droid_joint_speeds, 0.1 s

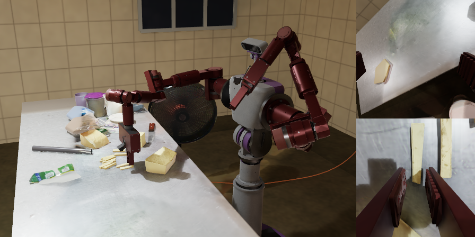R joints -4 96 31 -39 63 106 39, 610 -52 33, 0 1 -100, 3 -100 -1, 18. L joints -35 51 -42 -111 -101 128 -35, 363 379 394, 65 1 -76, -48 -77 -42, 92. Base. Camera 1040 1416 789, -39 -86 -34, -91 41 0

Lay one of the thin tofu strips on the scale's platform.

[-0.02, -0.01, -0.01, -0.02, 0.00, -0.02, 0.01, 0.80, 0.00, 0.00, 0.00, 0.00, 0.00, 0.00, 0.00, 0.00, 0.000, 0.000, 0.00]
